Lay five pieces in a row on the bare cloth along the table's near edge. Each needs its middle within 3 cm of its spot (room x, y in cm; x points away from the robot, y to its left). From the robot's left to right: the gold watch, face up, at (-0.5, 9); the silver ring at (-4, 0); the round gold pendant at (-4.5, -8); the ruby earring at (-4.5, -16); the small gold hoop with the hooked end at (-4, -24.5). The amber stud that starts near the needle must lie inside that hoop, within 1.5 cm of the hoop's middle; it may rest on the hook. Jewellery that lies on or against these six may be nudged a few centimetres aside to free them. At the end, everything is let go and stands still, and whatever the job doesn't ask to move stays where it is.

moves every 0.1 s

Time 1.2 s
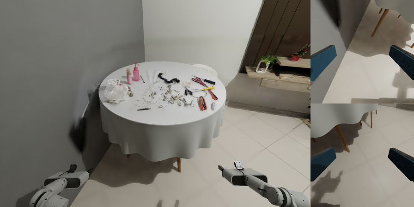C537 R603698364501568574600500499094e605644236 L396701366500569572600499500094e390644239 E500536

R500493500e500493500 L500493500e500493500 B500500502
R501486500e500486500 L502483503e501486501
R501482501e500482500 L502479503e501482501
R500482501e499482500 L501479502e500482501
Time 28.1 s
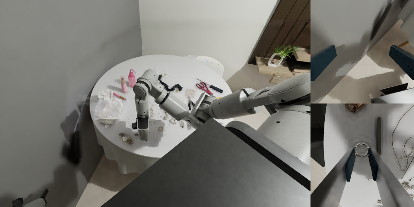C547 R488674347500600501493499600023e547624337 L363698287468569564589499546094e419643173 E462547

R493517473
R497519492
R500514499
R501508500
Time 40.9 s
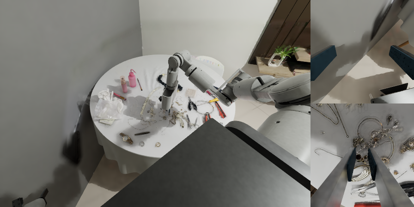C547 R520672385496600491540509591020e579613360 L363698287468569564589499546094e419643173 E462547

R505500440499520500500
R505500440500521500500
R505500439500518500500
R504499440499516500500
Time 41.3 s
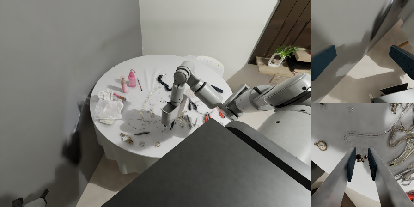C547 R523672359494600493566510575020e585620351 L363698287468569564589499546094e419643173 E462547

R503506447499509500500
R505513457
R507518475e514450533
R505519492e505483510
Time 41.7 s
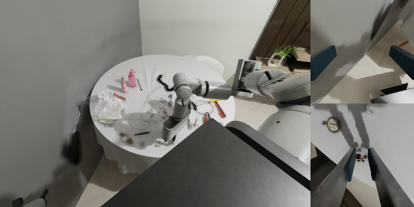C547 R523678344493599493569510572020e595604364 L363698287468569564589499546094e419643173 E462547

R501513500
R500508500
R500503500
hold
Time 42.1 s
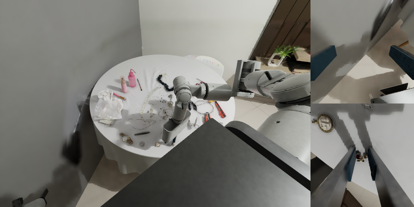C547 R524681344493600493569510571020e595604364 L363698287468569564589499546094e419643173 E462547

hold
hold
R500500500500501500540
R500499500500501500540
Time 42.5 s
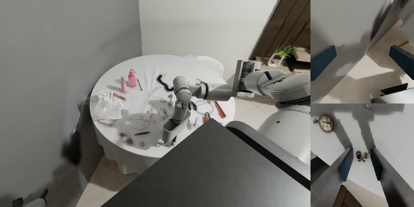C547 R523681344493599493569510572037e595603364 L363698287468569564589499546094e419643173 E462547

R500499500501500500532
R500499501501500500519
R501487502500500499506e497485510
R502475502e497479514
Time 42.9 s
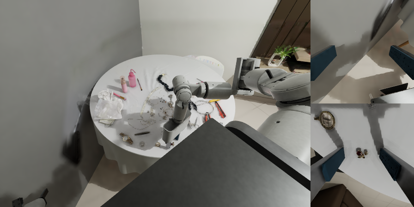C547 R524678344494600493569509572062e595601366 L363698287468569564589499546094e419643173 E462547

R504474521500501500500
R509477539500503500500
R513487552501508499500
R514496556501512499500
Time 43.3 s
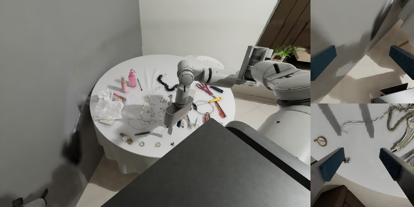C547 R528670361495600494575508566062e599592369 L363698287468569564589499546094e419643173 E462547

R515499558501515498500
R515499558501516498500
R514499558502517498500
R514499558502518497500
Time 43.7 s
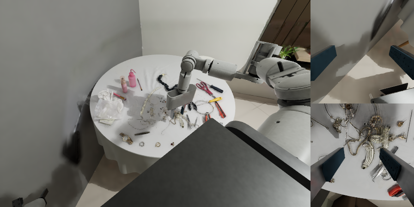C547 R534671386497600497589504546062e601589370 L363698287468569564589499546094e419643173 E462547

R514499558501517497500
R513499557501517498500
R513499557501515499500
R513499557501512499500
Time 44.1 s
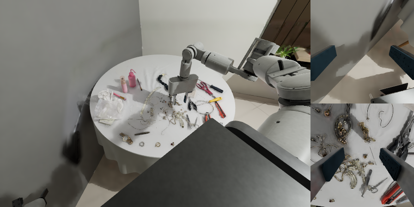C547 R541671411500600499597500525062e595587372 L363698287468569564589499546094e419643173 E462547

R511501550501508499500
R508503543500504500500
R504507525
R500511509
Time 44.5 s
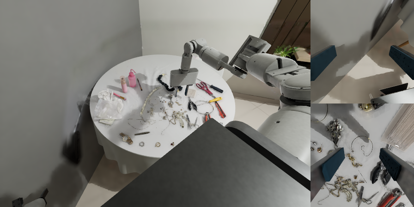C547 R544673426500600500598500520062e587586375 L363698287468569564589499546094e419643173 E462547

R499507502
hold
hold
hold
R500507499
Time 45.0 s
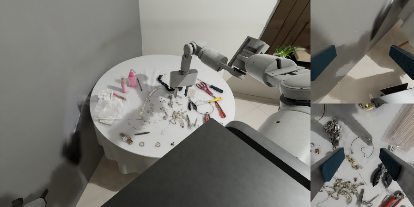C547 R543674426500600499598500520062e586587374 L363698287468569564589499546094e419643173 E462547

R500515499500501500500
R500514499
R500510499
R500508500
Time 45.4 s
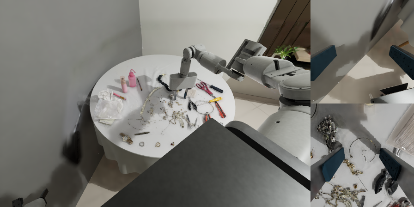C547 R543680426500600500598500519062e585589374 L363698287468569564589499546094e419643173 E462547

R500507500
R499503500
hold
hold
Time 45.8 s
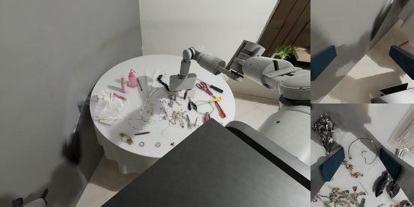C547 R543681426500600499598500519062e584589373 L363698287468569564589499546094e419643173 E462547

hold
R500499500500500500482
R500499500500500500482
R500500500500500500491
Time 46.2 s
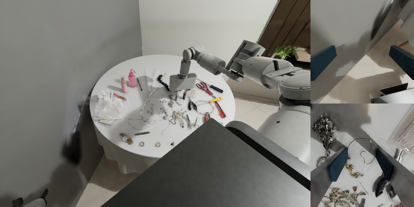C547 R543681426500600499598500519049e584589373 L363698287468569564589499546094e419643173 E462547

R500500500500500500495
R500499500500500500495
R500499500500500500495
R500494500500500500505
R500488500
R500481500
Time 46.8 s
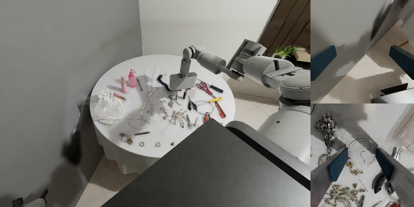C547 R544678426500600499598500519049e585588374 L363698287468569564589499546094e419643173 E462547

R500477500
R501486500
R501496501
hold
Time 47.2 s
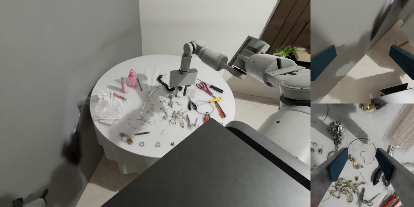C547 R543673426500600500598500519049e587586374 L363698287468569564589499546094e419643173 E462547

hold
R500499489
R500499478
R503500461500502499500
R504499448500503499500
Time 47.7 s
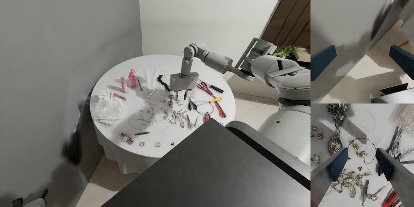C547 R543673414500600500599500517049e596588372 L363698287468569564589499546094e419643173 E462547

R505500441500503500500
R505500438500504500500
R505500437500504499500
R504499438500504500500
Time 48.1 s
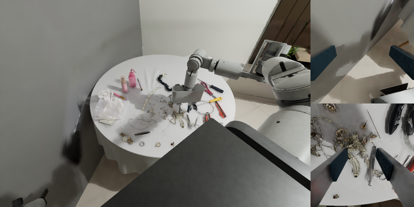C547 R544672388500600501600500509049e608587368 L363698287468569564589499546094e419643173 E462547

R503499438500504500500
R504499438499504500500e510505493
R503499438499503500500
R503499438500503499500
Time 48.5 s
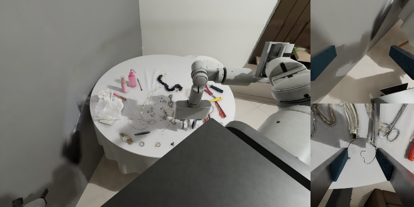C547 R546673361500600499600500503049e611584368 L363698287468569564589499546094e419643173 E462547

R501503445
R504507445e411386541
R510515463e420415530
R519521486504500497500e439445518
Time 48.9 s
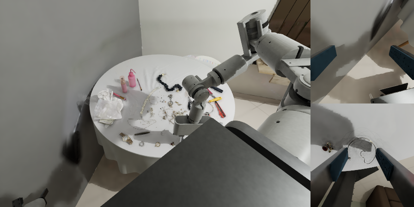C547 R544677343499600498600501502049e594563378 L363698287468569564589499546094e419643173 E462547

R517517503504499498500e466474507
R503509503
R499503501
hold
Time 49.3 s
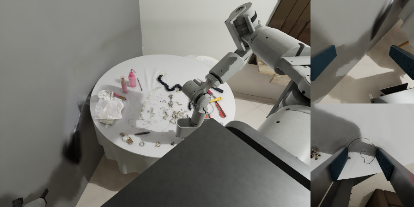C547 R547681344500600500600500502049e586558379 L363698287468569564589499546094e419643173 E462547

hold
hold
R500500500500500500514
R500500500500500500509
R500499500
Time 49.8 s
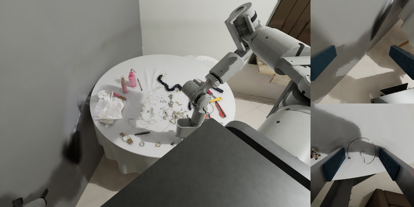C547 R547681344500600500600500502059e586557379 L363698287468569564589499546094e419643173 E462547

R500498500
R500487501e499485500
R500475502e502476499
R499474521500504500500
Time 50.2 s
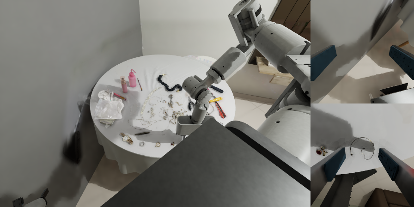C547 R546675345500600500600500502058e588553379 L364698287468569565589499546094e419643173 E462547

R498477540500509500500
R497487553500517500500
R497496558500523500500
R498499559500526500500
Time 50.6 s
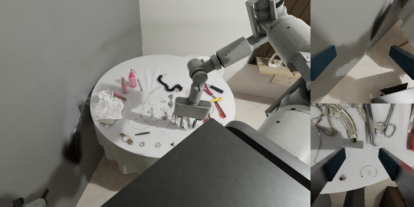C547 R545671368500600500597500476058e597548377 L364699287468569565589499546094e419643173 E462547

R498499559500527500500
R498499559500525500500e506514499
R498500558500522500500e500516501
R499503550499515500500
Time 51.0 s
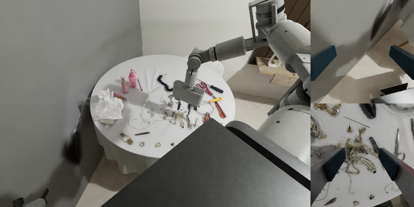C547 R544671391500600501584500446058e599552377 L364699287468569565589499546094e419643173 E462547

R498504543499509500500
R499508524500504500500
R499512508
R500508502
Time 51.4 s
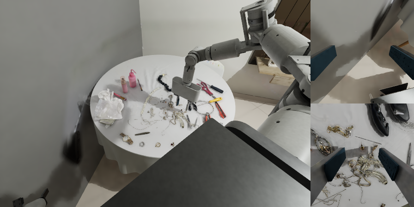C547 R544675402501600500580499440058e595556378 L364699287468569565589499546094e419643173 E462547

R500502500
hold
hold
R500502501500500500460
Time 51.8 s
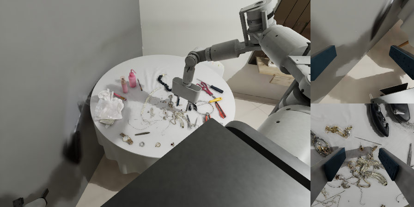C547 R544675402501600500580500440053e595557378 L364699287468569565589499546094e419643173 E462547

R500505501500500500460
R500507501500494500467
R501509502500487500481
R501509501500492500493
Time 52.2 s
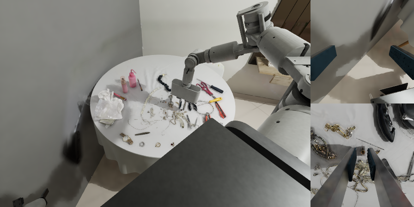C547 R544678403500600500586500450018e594559378 L364699287468569565589499546094e419643173 E462547

R500509500
R500507500
R500506500
R500503500
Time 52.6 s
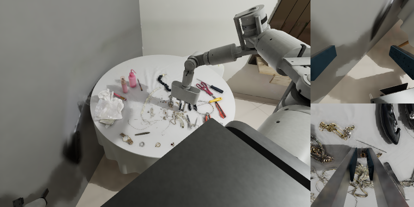C547 R544681403500600500587500450016e593561378 L364699287468569565589499546094e419643173 E462547

hold
hold
hold
R500499500500499500490
R500499500500499500490
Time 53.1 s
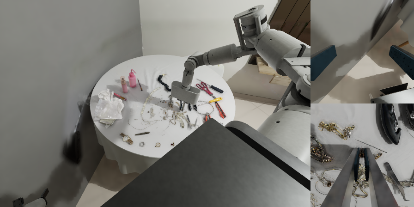C547 R544681403500600500587500450007e593561378 L364699287468569565589499546094e419643173 E462547

hold
hold
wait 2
R500494500500500500506
R500488500
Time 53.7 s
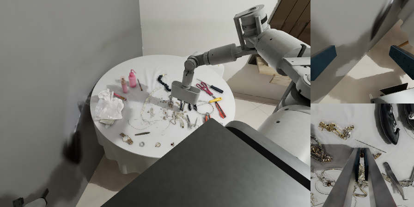C547 R544680403501600500587499451007e593560378 L364699287468569565589499546094e419643173 E462547

R500481500
R500477500
R500485501
R500495501
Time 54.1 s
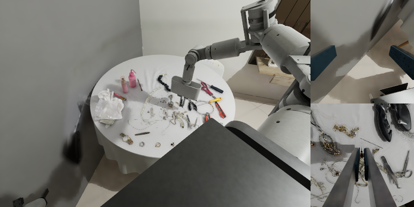C547 R543673404500600501587500451007e595556378 L364699287468569565589499546094e419643173 E462547

hold
hold
R500500489500498500500
R501499479500495500500
R502498466500483500500
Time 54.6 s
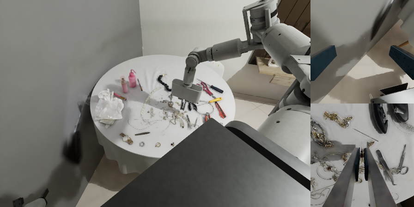C547 R544674396500600500591499458007e597555378 L364699287468569565589499546094e419643173 E462547

R502498455500473500500
R503498452500467500500
R503498453500464500500
R503498453500463500500e505501499
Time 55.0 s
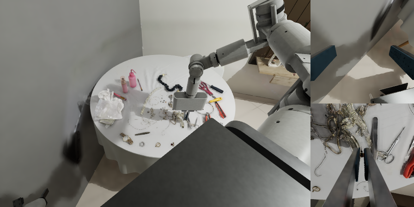C547 R545673376500600500600500507007e599552377 L364699287468569565589499546094e419643173 E462547

R502498454500463500500e502502500
R503499450500465500500
R503498445501465500500
R502504449501477500500
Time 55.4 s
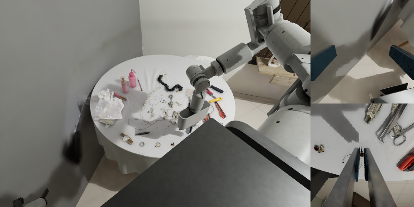C547 R546673354500600500584500554007e596553378 L364699287468569565589499546094e419643173 E462547

R501511454500489500500
R501516473500495500500
R501519491
R500514499
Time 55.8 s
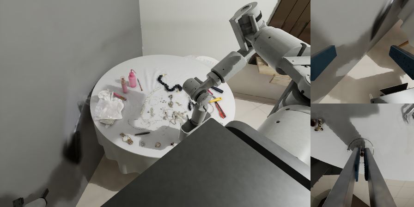C547 R547679344500600500580499560007e589558379 L364699287468569565589499546094e419643173 E462547

R500508499
R500504500
hold
hold
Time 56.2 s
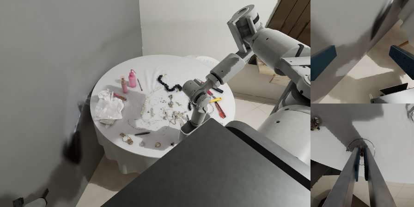C547 R547681344500600501580499560007e589560379 L364699287468569565589499546094e419643173 E462547

hold
R500499500500500500514
R500499500500500500509
hold
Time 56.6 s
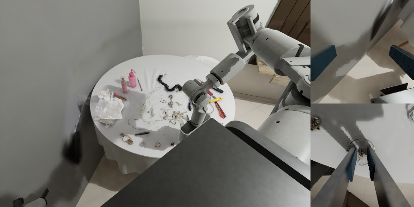C547 R547681344500600501580499560018e589560379 L364699287468569565589499546094e419643173 E462547

R500498500
R500490500
R500483500e500481500
R502474506e503468499
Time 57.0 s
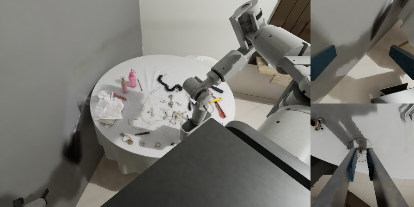C547 R547676345501600500581499559016e590555379 L364699287468569565589499546094e419643173 E462547

R503467512
R505469524e518459492
R508474533e535474489
R509479531
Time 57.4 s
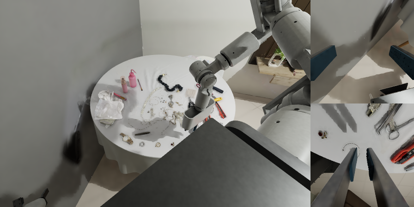C547 R550665354501600500580499560016e596540376 L364699287468569565589499546094e419643173 E462547

R508483528
R507488522
R505491515
R502495507
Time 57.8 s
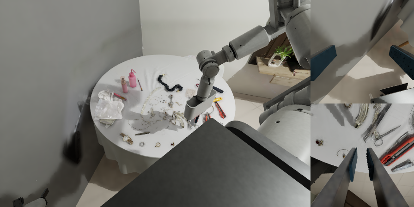C547 R552660362500600500580500560016e604537373 L364699287468569565589499546094e419643173 E462547

R500498502
hold
hold
hold
